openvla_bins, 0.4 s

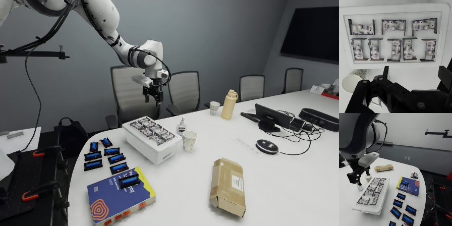R -101 -45 955, -8 89 45, -71 -37 60, 88. Camera 664, 8 -89 -45

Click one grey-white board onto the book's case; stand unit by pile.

139 142 103 128 128 128 255
